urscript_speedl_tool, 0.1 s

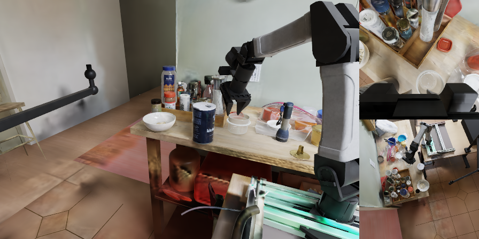R 213 270 716, -12 88 46, 97 1 23, 41. Camera 363, 0 38 92, 100 0 0

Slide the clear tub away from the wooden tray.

speedl(in_tool([-0.007, -0.004, 0.007, 0.02, -0.02, 0.01]), a=5)
rq_move(141)
